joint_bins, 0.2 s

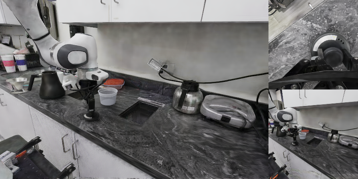R joints -4 -8 0 -158 -1 151 29, 388 -31 40, 1 0 -100, 56 83 0, 38. Camera 2 -500 379, 80 48 -35, 53 -85 6

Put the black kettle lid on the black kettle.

128 114 128 130 128 112 128 0
